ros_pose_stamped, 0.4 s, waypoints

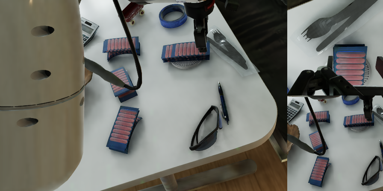R 625 -103 60, -2 0 -100, -100 -4 2, 70. Camera -17 -219 717, 54 31 -78, 18 -95 -25
pose: {position: {x: 0.6248, y: -0.1029, z: 0.0605}, orientation: {x: 0.722, y: -0.692, z: -0.009, w: 0.006}}
gripper: {position: 0.0701}

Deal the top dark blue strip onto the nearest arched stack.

pose: {position: {x: 0.6279, y: -0.1085, z: 0.0385}, orientation: {x: 0.730, y: -0.683, z: 0.002, w: 0.002}}
gripper: {position: 0.0696}
